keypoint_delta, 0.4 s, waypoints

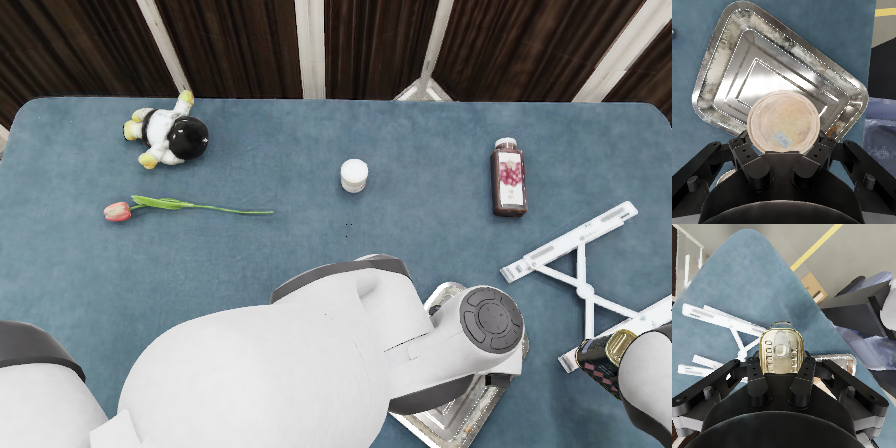R 414 663 62, 1 100 1, -68 1 -73, 51. L 162 800 86, 0 100 -1, -13 -1 -99, 85. Camera 843, 1 93 38, 100 -1 0

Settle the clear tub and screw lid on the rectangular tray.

R500500500472501470527500529 L498497500501501496502500505
